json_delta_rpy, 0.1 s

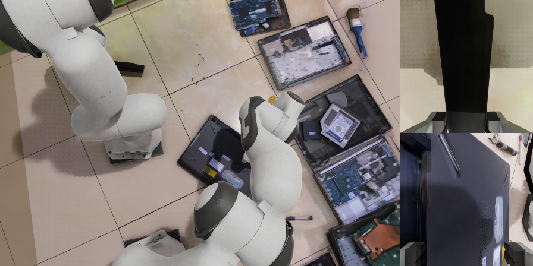R 376 74 55, -52 -44 -73, -53 -50 69, 75. L -87 535 52, 28 -9 -95, 31 95 0, 35. Camera 178 21 1123, 3 15 -99, 98 -22 0

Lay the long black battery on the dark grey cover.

{"right": {"position": {"x": 3.2, "y": 3.3, "z": 3.9}, "rotation": {"roll": 0.5, "pitch": -0.6, "yaw": 0.6}, "grip": 1.00}, "left": {"position": {"x": 12.9, "y": 4.9, "z": 0.5}, "rotation": {"roll": -0.1, "pitch": 0.0, "yaw": -3.3}, "grip": 0.00}}
